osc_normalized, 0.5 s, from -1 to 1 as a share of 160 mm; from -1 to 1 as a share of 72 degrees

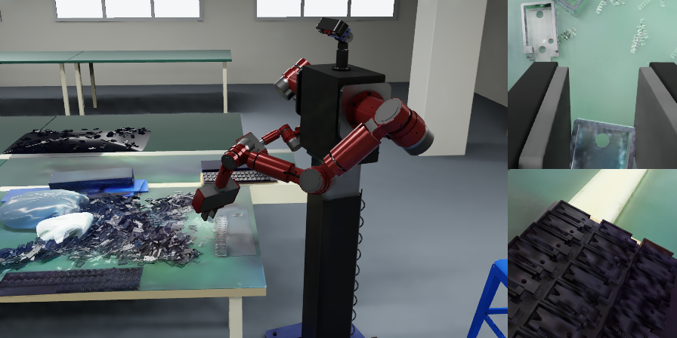R 280 -428 94, 91 2 -41, 14 -95 28, 78. L 523 48 72, 16 -48 -87, -95 -31 0, 19. Camera 953 1674 855, -33 -88 -34, -94 35 0

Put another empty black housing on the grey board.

[0.000, 0.000, 0.000, 0.000, 0.000, 0.000, -0.99, -0.379, 0.453, -0.221, 0.279, 0.116, -0.289, 0.62]
